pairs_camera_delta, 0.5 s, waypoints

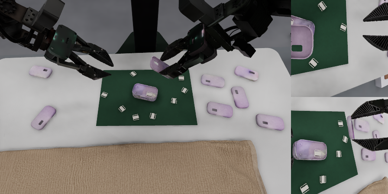R -109 -82 515, 74 34 58, -15 93 -34, 29. L 51 -94 532, -64 28 72, 10 -89 44, 47. Camera 559, -1 -47 -88

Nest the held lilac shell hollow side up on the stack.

R: position x=-23 y=+100 z=+14 rotation rx=-0.5 ry=-23.2 rz=+14.0 grip=+1 | L: position x=-6 y=+60 z=+37 rotation rx=-7.1 ry=+31.0 rz=-8.6 grip=-11
